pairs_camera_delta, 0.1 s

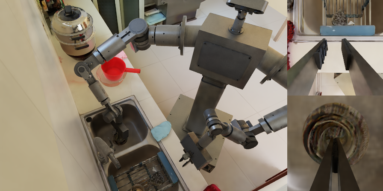R -171 300 1529, -4 72 69, -58 -58 57, 0. L 212 360 1136, -38 68 62, -44 -73 53, 24. Base. Camera 1228, 0 -59 -80

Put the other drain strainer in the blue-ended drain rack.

R: position x=-1 y=+2 z=+4 | L: position x=+0 y=+0 z=+0 grip=-1
